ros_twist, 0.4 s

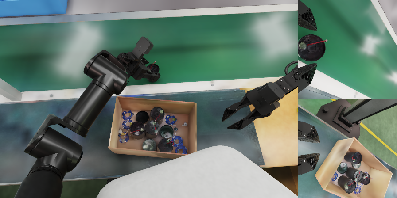R 311 -254 195, -26 54 -80, 91 42 0, 23. L 618 -24 69, 39 -55 -74, -82 -57 0, 73. Camera 148 28 861, 38 -2 -93, -7 -100 0

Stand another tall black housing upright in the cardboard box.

right_twist: {linear: {x: 0.000, y: 0.000, z: 0.000}, angular: {x: 0.00, y: 0.00, z: 0.00}}
right_gripper: {position: 0.022}
left_twist: {linear: {x: -0.001, y: 0.001, z: -0.010}, angular: {x: 0.00, y: 0.00, z: 0.00}}
left_gripper: {position: 0.074}
